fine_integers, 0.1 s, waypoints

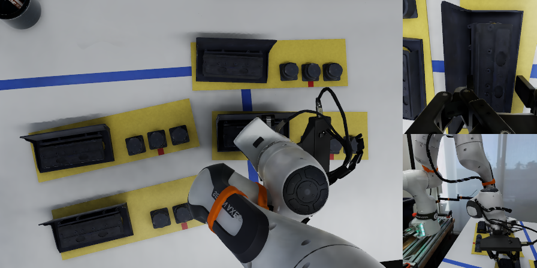R 476 -117 74, 27 -3 -96, -96 7 -27, 56. Camera 458 72 966, 5 -7 -100, -11 -99 6
47621,-11704,7411,-20007,21622,-3075,5648

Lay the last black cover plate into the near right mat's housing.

45489,-11190,12331,-20121,21679,-2714,8011
